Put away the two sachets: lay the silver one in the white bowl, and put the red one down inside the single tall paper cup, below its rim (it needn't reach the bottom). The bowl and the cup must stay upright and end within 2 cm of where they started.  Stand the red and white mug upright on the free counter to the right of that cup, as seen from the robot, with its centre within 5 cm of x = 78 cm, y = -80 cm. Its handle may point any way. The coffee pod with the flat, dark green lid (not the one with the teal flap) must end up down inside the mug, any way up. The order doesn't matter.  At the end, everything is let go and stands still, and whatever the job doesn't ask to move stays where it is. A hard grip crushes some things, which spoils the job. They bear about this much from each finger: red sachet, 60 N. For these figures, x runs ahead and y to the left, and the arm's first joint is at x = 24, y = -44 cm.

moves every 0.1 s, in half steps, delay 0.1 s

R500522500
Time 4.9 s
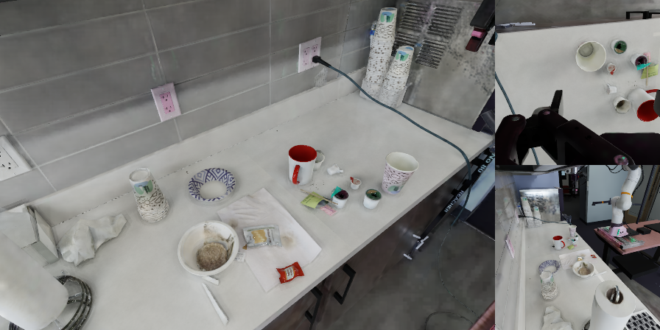C541 R621556396492600498413492451088e642491278

R498542500500498500500
R491586504500492500491
R486620509502488500491
R470646516502484500486
R457660519500480500493
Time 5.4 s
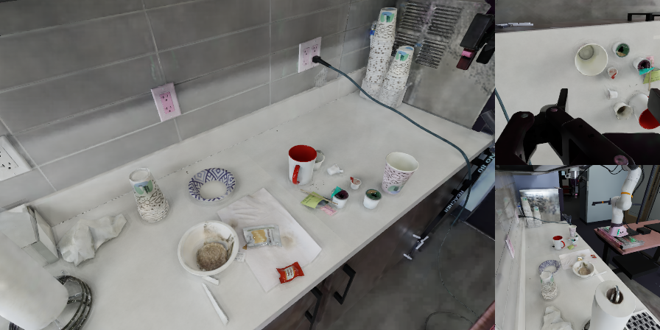C541 R619570396493600497415493448078e641490281

R437656527500478500488
R421650531500476502494
R405636540502474502488
R395628548502474502493
R383614554502472502488
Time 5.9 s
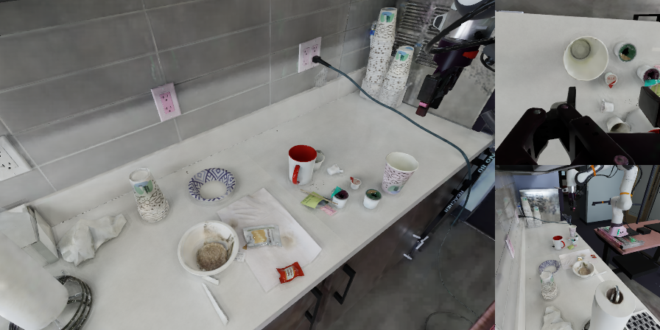C541 R603600401494600496424493436058e633491295

R374604558500472500493
R364590566500472500488
R358582575500472500493
R353572579500474500488
R350568583500474500493
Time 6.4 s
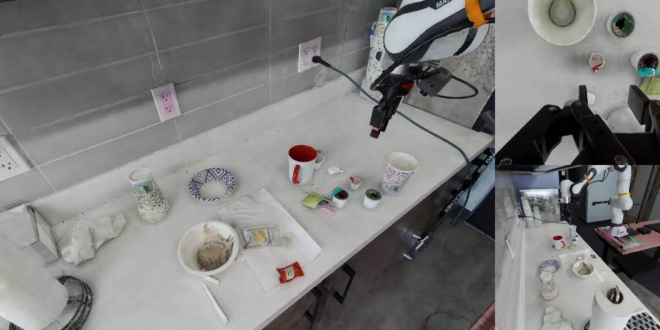C541 R581615408496600494434493425043e620496310

R346560584500476502493
R341554585500476502500
R346548582500480502500
R354542576498482502500
R383532562496486501500
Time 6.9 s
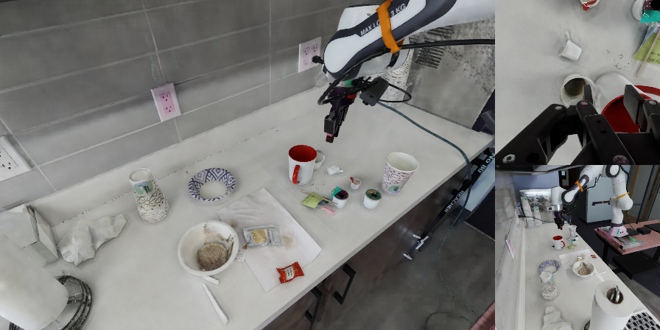C541 R554625419496600495445494417037e606507325

R411524550496492499500
R447512535
R470502522
R485494511
R493490505
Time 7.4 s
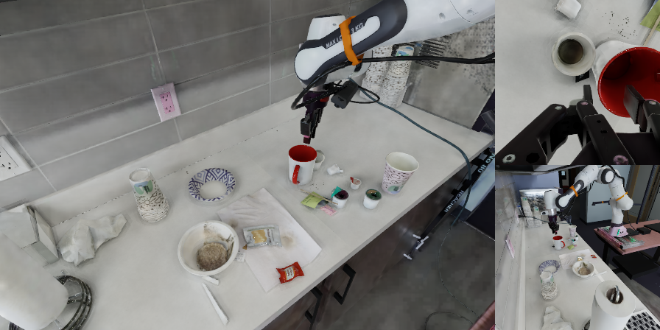C541 R543630426497600495449494414037e599516332

R496490501
R496494501
hold
hold
R502504500
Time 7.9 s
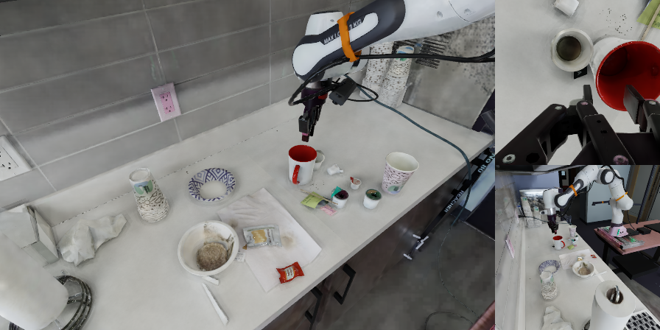C541 R542628426497600493448493415037e598517332

hold
hold
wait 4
R500516500
R500532500
R502560502
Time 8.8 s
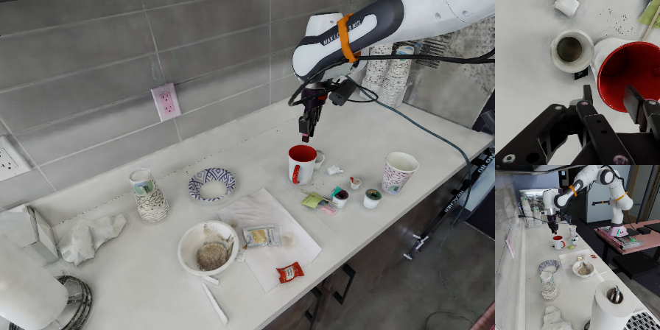C541 R543630425497600492448492415037e597518334

R501584504
R498586508
R496578507
R494550507505496503500
R494526509505496505500
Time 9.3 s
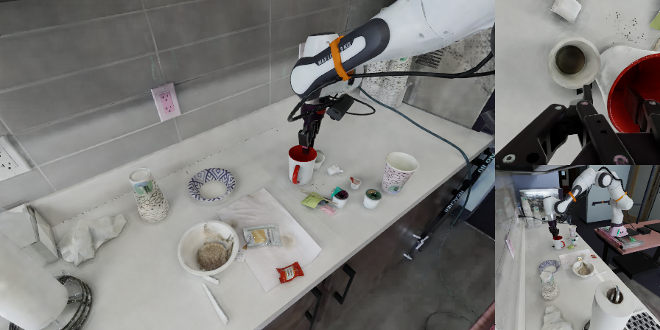C541 R544643425499600491447492416037e596522336

R492508506505496505500
R492500506505496505500
R492500506505496505464
R493502505503496505464
R495502503503496505466
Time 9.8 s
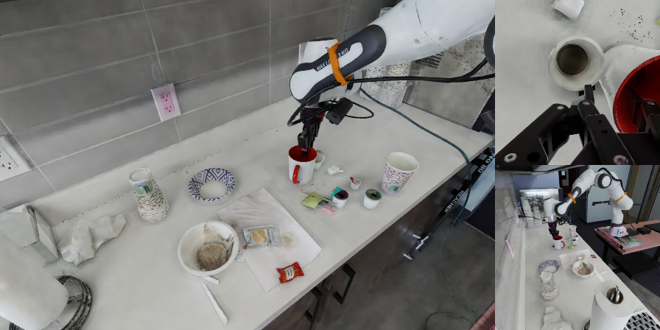C541 R543643426497600493447492416024e595523337

R500504500502496502476
R500482498502498500485
R499460494500500500491
R498422491500500500491
R495386487500500500491
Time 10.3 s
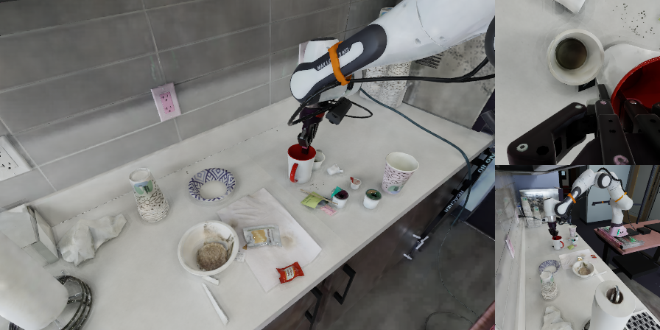C541 R542641427495600494448493415009e597521336

R513372489
R531372489
R584398502497500495491
R632424515495500493491
R673454525495500493491
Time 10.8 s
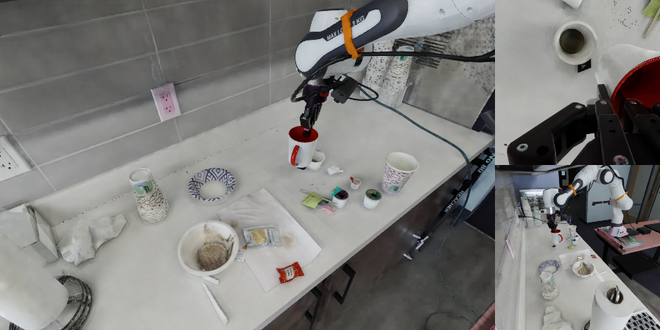C541 R547625430493600495448492415009e601516333

R693472527495500493491
R693482525495500493491
R685488523495498495491
R676490521
R669494524
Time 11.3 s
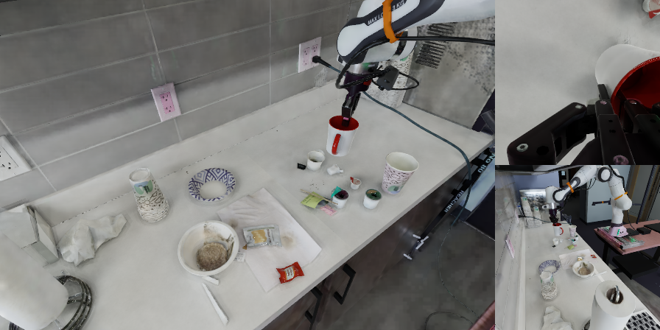C541 R582625439495600494448493415009e612513335

R667498525
R664502529
R663512533
R660520536
R656532544
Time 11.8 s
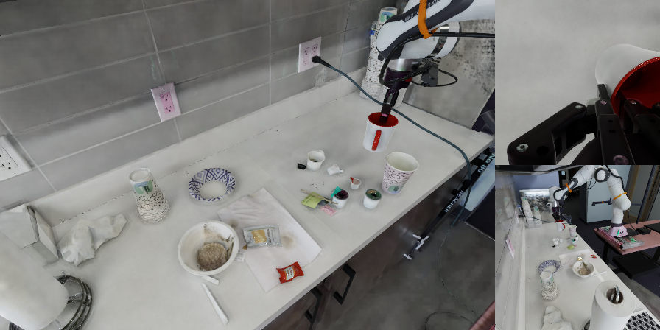C541 R615628444496600494448492415009e621514339

R653540551
R626546551
R600548547
R557544538
R526538530
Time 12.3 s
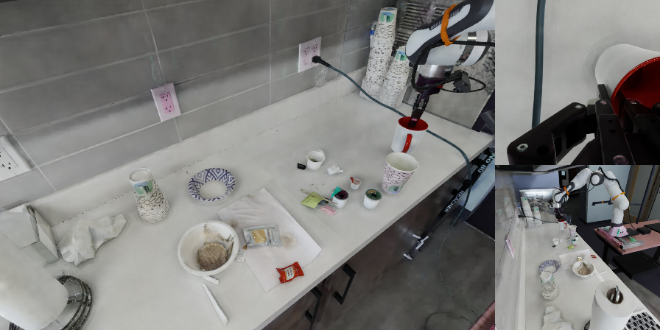C541 R640638449495600492448491415009e628520346

R503526525
R495516521
R494502519
R494494517
R495492513
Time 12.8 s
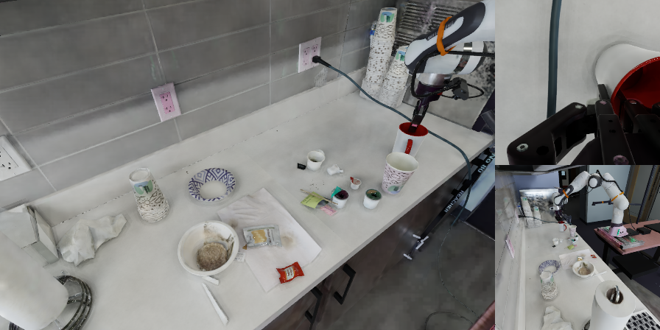C541 R641643451496600492449491415009e629525349

R495492511
R496492509
R497494505
R498496502
hold
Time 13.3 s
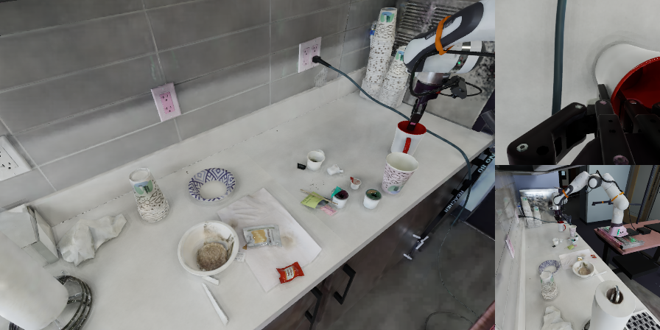C541 R640642453496600494449492414009e629525350

R503498495
R504498493
R503498495
R501498496
hold
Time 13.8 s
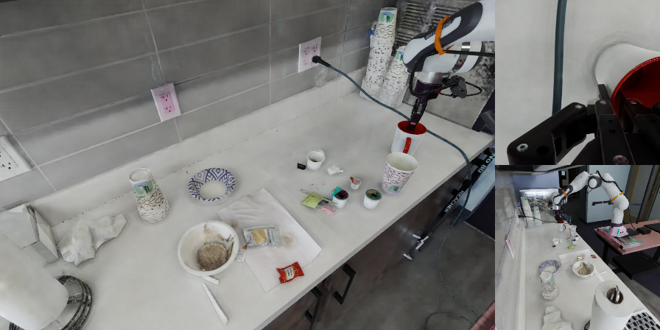C541 R641642453496600493449492414009e628525350

hold
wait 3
R500504500
R500508500
R500510500500502500525
R500514500500502500525
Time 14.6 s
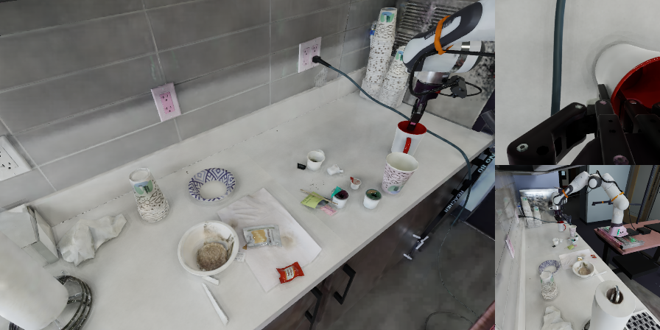C541 R640643453496600492449491415014e628525350

R502510500502502500525
R502510500502500498516
R502490498500500498507
R502470498
R497442493
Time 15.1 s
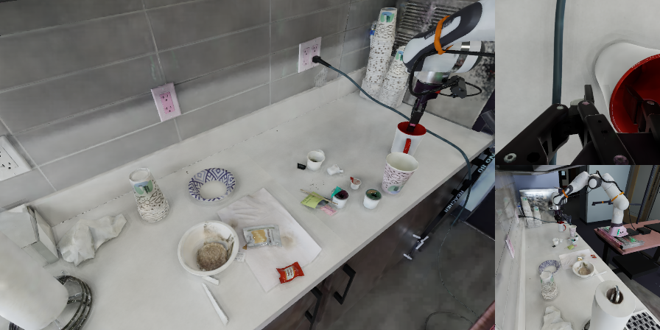C541 R640641453496600493449492415034e628524349

R492420482500496498500
R465416445502490498500
R444422411502482498500
R422442372501472496507
R408460346503464497507
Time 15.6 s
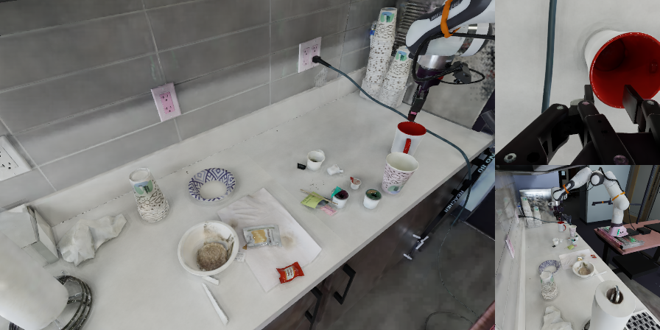C541 R633628449495600493453492412036e627516342

R402476336505458497513
R401486332509452498507
R403496332511450496513
R405500333511448496507
R406504335513448499513
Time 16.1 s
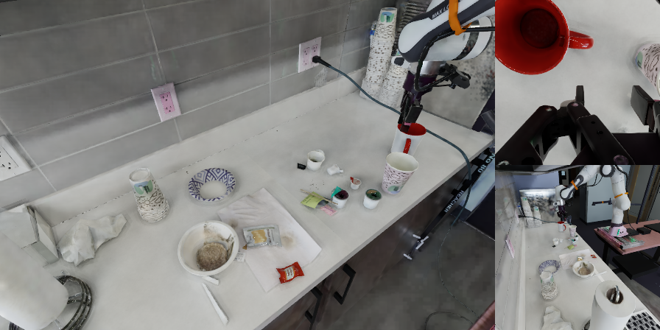C541 R611624421498600493479492403057e624501322

R407508340513448499506
R409514342515450499511
R410520346515450499505
R414534353513456499505
R421546361513460499500
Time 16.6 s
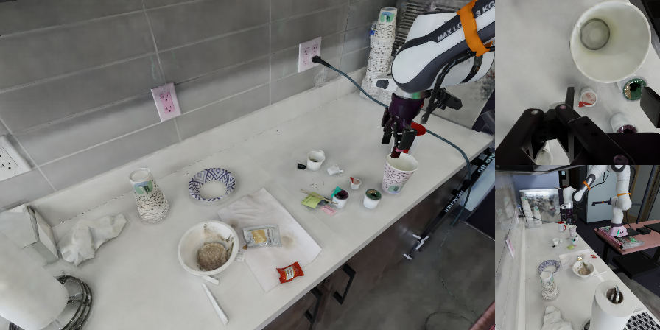C541 R592628395500600495505495400068e624495309

R445564397513468499500
R469578429513476499500
R492578463510486500500
R502574484508490500500
R503554497506492499500
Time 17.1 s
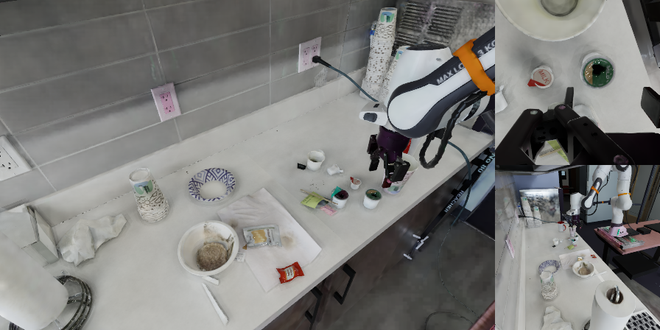C541 R586639384500600497514497401068e622494306

R502536500506492499500
R500520502506492499500
R497508503508492502500
R497506503508492502500
R498504502508492502500
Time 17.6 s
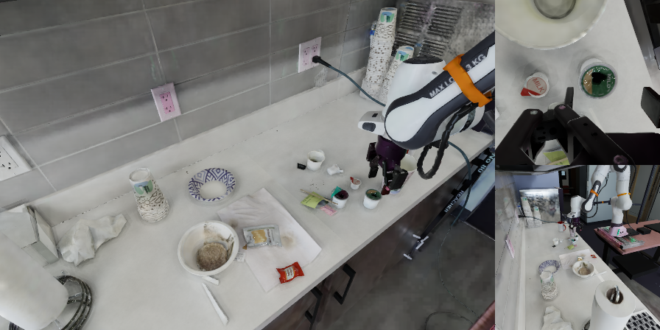C541 R586642384500600497514497401068e620495309

R500506498506494499500
R501506494
R503504495
R504502499
hold
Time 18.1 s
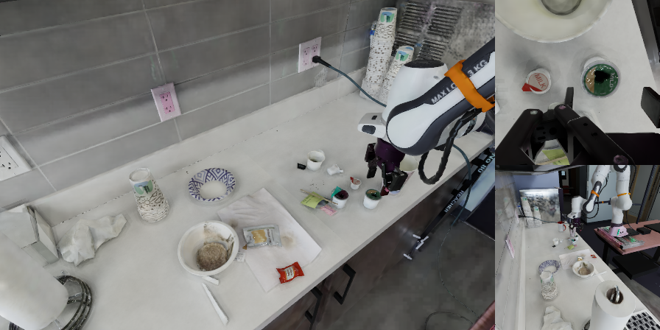C541 R586643384500600500518500402068e620495309

hold
hold
hold
hold
hold
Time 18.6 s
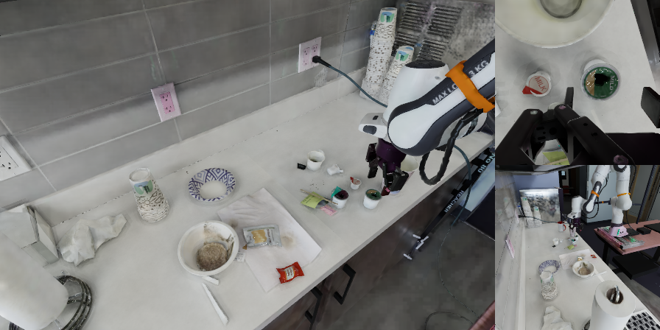C541 R586643384500600500517500401068e620495310

hold
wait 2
R498514502
R498530502
R497552503
R497570503
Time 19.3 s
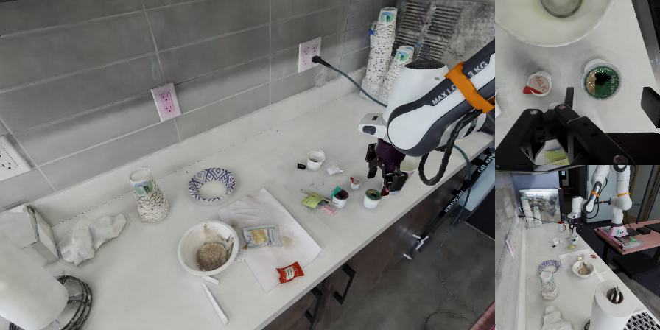C541 R586646384500600501517501401068e619497312

R498570502
R498560502
R497540503
R496522507
R496512509
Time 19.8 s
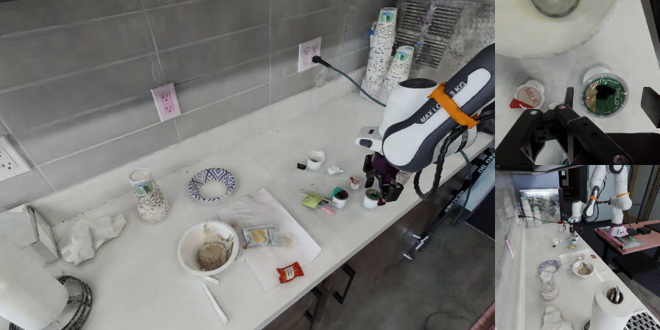C541 R586654383501600500517500402068e616499317

R496506507
R497506505
R498506502
R498508500498500502460
R498506500498500502460
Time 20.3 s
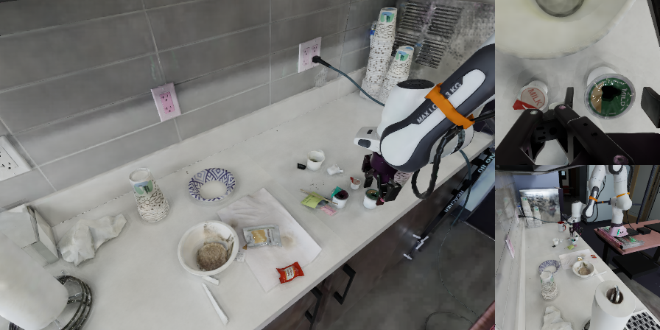C541 R586654384501600500516500401065e616500318

R500504500500498502460
R502502500500498500460
R502500498500498500460
R502500498500498500460
R502480498500498500460
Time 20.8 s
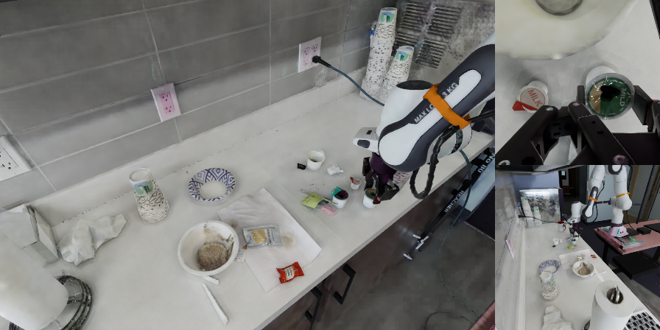C541 R586655385500600500516500401048e616500318

R502460498
R502430498
R503400497
R500378502
R498366510
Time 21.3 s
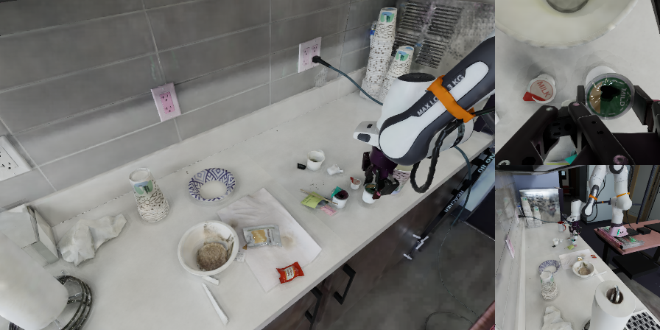C541 R584647387499600501516501401048e618498314

R507356534
R518354557497502497490
R542368585
R564384605
R584414617497502495490
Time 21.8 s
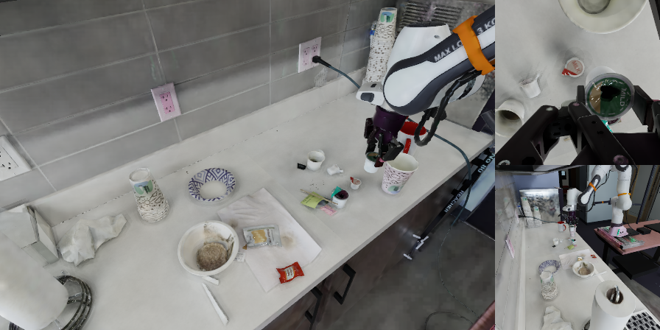C541 R587622402498600502515502401048e624494308

R595438622495504495490
R601464625495504495490
R603482626493502494490
R603500626493502496490
R605508624492502498490
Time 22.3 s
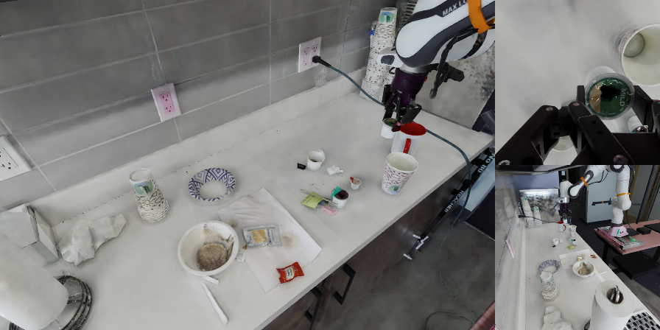C541 R605615423499600503513503401048e625497315

R610518619492504498490
R616522614492502498490
R616530594492502498490
R615536579492502498490
R590534545494500499490
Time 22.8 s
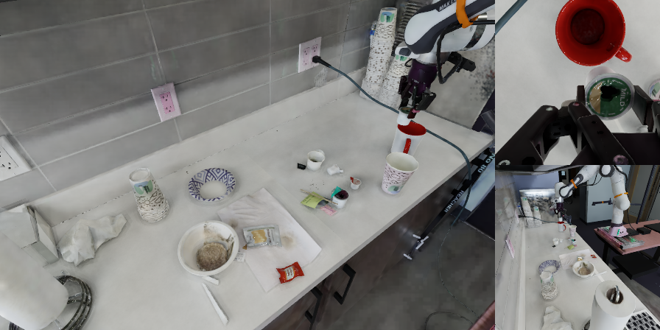C541 R627620442500600502510502401048e626505330

R567528519494500499490
R534512502
R511498498
R498488498
R497486497
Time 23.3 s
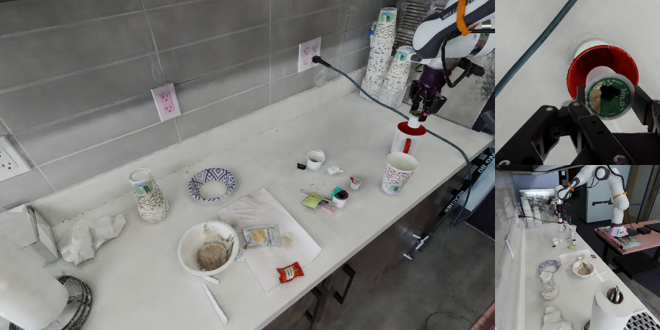C541 R636625445500600501510501400048e628510336

R497486497
R497488495
R497490493
R497492493
R499494494
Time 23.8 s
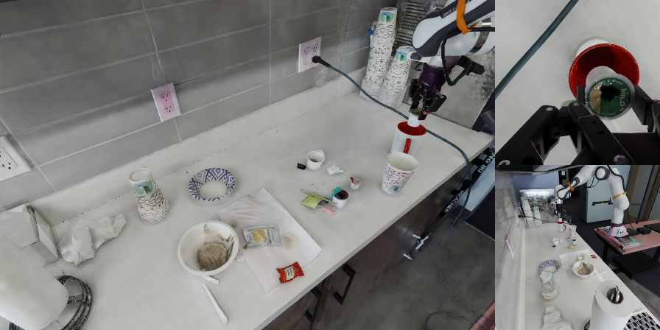C541 R636624445500600500510500401048e628510336

R499496494
R501496496
R501498496
hold
hold
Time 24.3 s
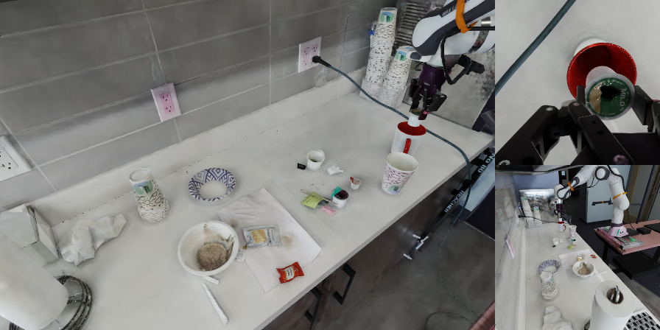C541 R636623445500600500510500401048e628510336

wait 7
R497520495
R495538493
R495562495
R497580503
R499582512
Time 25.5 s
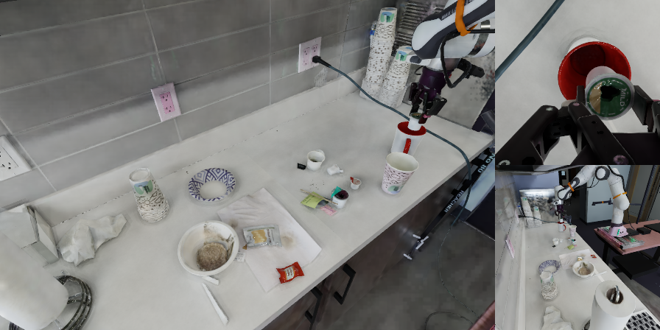C541 R635629442500600497510498401048e628510337

R500578518
R499556520
R499536522
R499520522506500499490
R499512522506500499490
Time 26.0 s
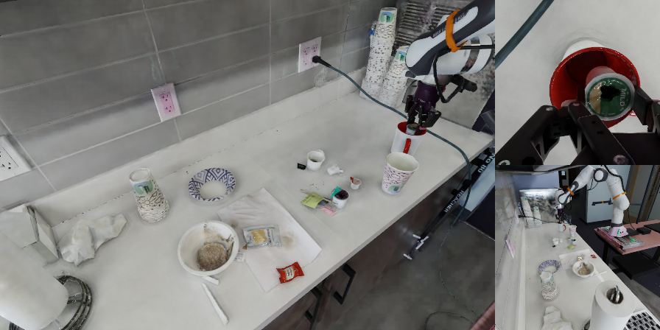C541 R635636441500600497510497401048e627513339

R499510522506500499490
R499510522506500499490
R500512518
R501512513
R502510509
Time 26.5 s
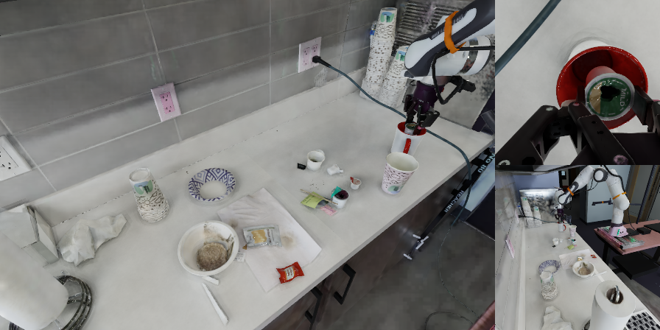C541 R635637443501600500510500401048e627513340

R503504507
R503500505
R502498502
hold
hold
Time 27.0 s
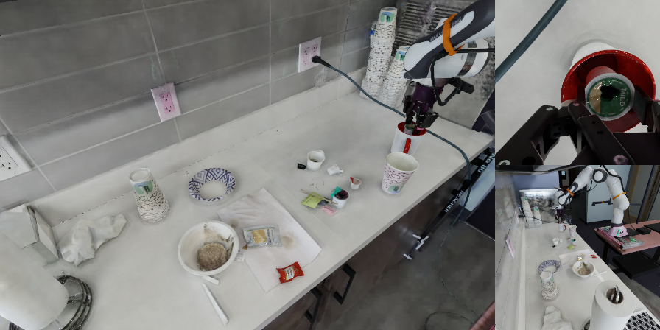C541 R635638444500600500510500401048e627514340

hold
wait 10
R500498498498500500514
hold
hold
R502498500500500500496
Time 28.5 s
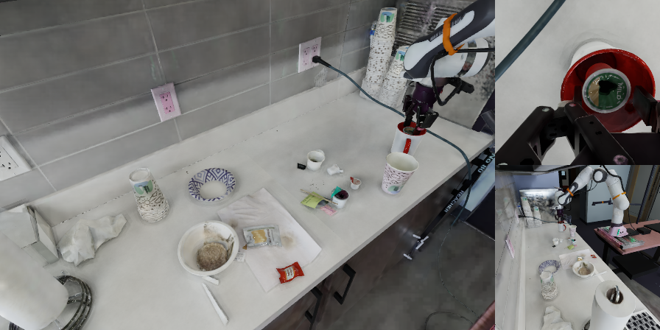C541 R635637444500600500510500401062e627514340

R502506498500500500490
R503506497500500500490
R502504498
hold
hold
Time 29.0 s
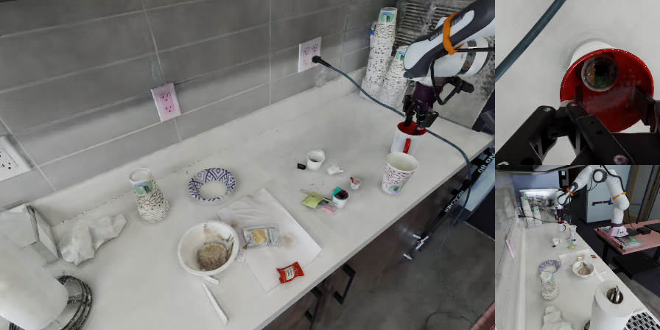C541 R635638444500600499510499401052e627514340

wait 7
R498480500
R498462500
R473448484
R450440466
R409448432
R376460404
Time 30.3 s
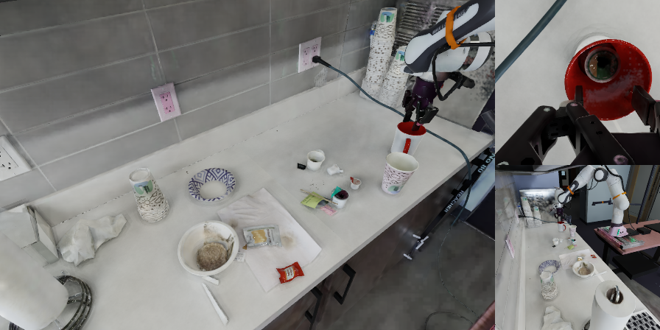C541 R628631442499600501510501401052e625510335

R357474388497500497508
R352484383498500498508
R358492384500502498511
R366498388
R369502390503502497509
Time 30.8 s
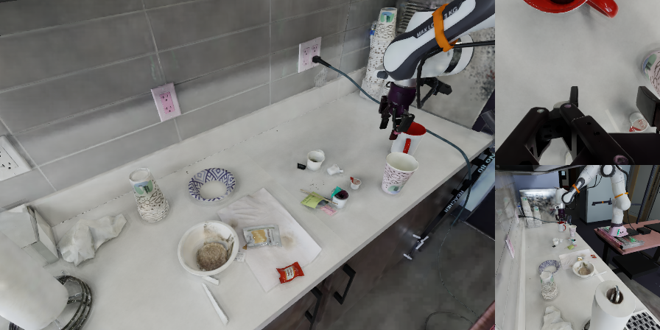C541 R602630425499600499510499401064e620503326

R370504395503502497505
R370506397503502497508
R369508401
R370512403502502498506
R370514405
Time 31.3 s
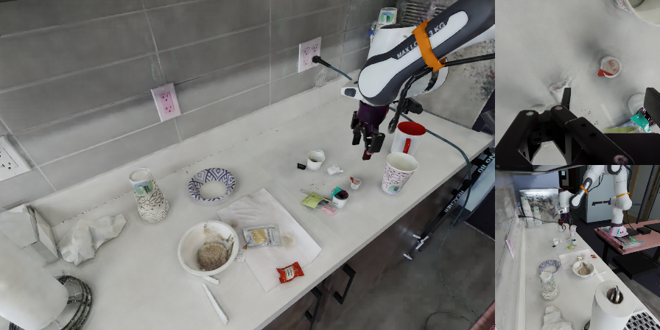C541 R575633406499600498510498401073e615500318

R369516407
R369518409505504497500
R368522411505504497500
R368526413
R365534416
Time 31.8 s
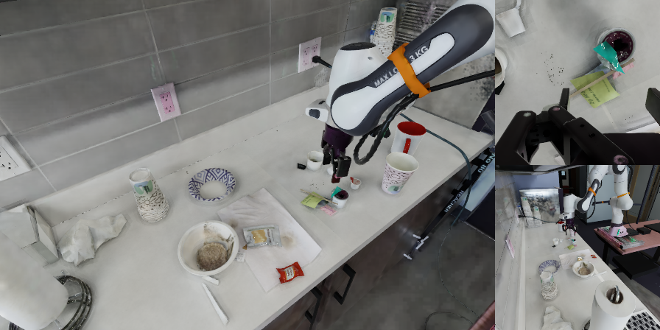C541 R548636387500600499509499400076e608501315

R364542420
R361548424
R358552429
R355558432
R353562434
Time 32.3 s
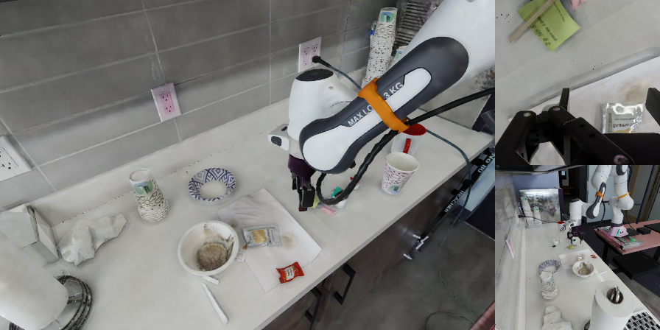C541 R524643368500600499509499400076e598505313

R362574440
R369582446
R404582470
R437580490
R465558510
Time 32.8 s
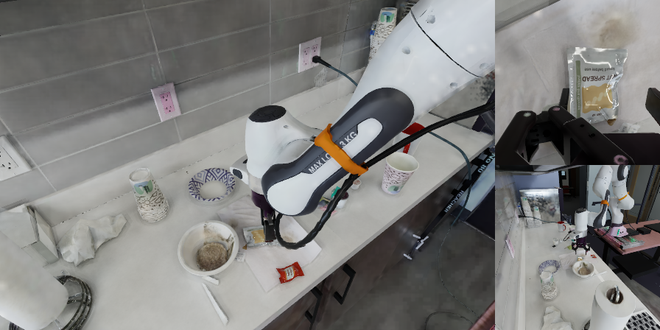C541 R504655355500600498509498400076e586513315

R481536518
R487516520
R490506518
R492502517
R493504515
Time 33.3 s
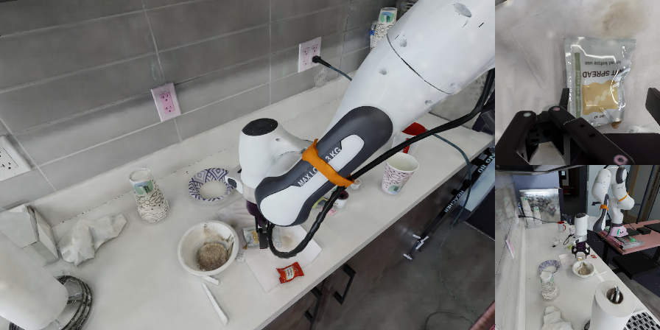C541 R502658356500600499508499400076e582517316

R495506511
R496508507
R498506502
R498504498
hold
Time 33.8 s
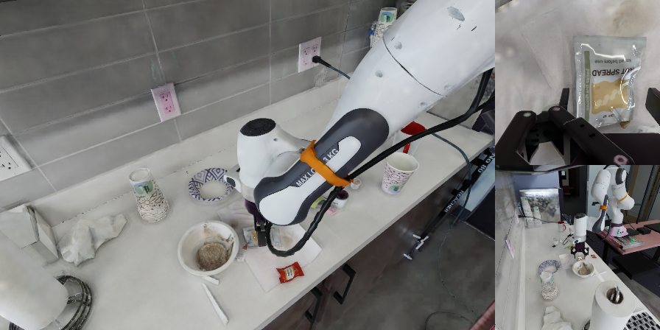C541 R502659358500600500508500400076e581518317

hold
R502496498
R504496501
R504498501
R504498499
R502498498
R502498498
R502498498
R502498498
R502498498
R502498498
R502498498
R502498498
hold
R500502500
